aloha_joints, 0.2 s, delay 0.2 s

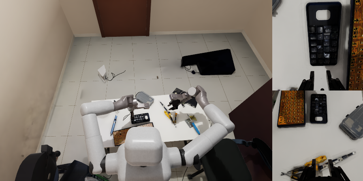R joints 93 62 -113 -72 45 -10 72, 437 -278 131, -6 61 -79, 100 8 -1, 28. L joints -105 12 126 -87 -72 53 -30, 416 46 73, 1 0 -100, -100 -9 0, 27. Camera -116 24 1296, 54 -2 -84, -8 -100 -2
[-1.828, 0.204, 2.205, -1.520, -1.260, 0.931, -0.524, 0.39, 1.628, 1.077, -1.980, -1.261, 0.782, -0.178, 1.253, 0.40]

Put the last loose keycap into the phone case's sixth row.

[-1.881, 0.250, 2.254, -1.575, -1.267, 0.891, -0.532, 0.39, 1.628, 1.077, -1.980, -1.261, 0.782, -0.178, 1.253, 0.40]
